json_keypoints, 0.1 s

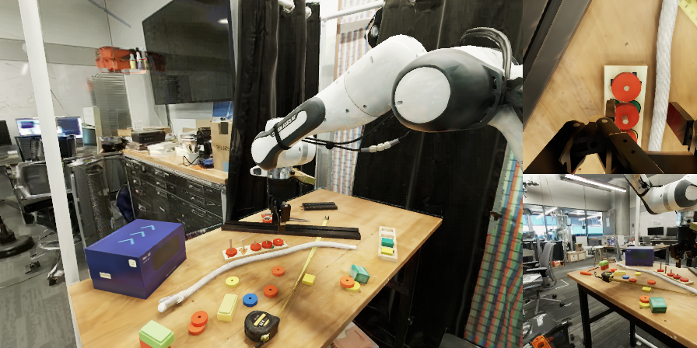R 667 -101 86, 0 1 -100, -90 43 0, 50. Camera 125 469 470, 71 -66 -25, -68 -73 -3
{"arm": {"points": [667.1, -101.8, 206.1, 698.8, -115.7, 86.0, 635.9, -86.1, 86.1]}}

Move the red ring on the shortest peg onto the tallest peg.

{"arm": {"points": [673.1, -105.1, 209.4, 704.6, -119.4, 89.3, 641.1, -90.9, 89.4]}}
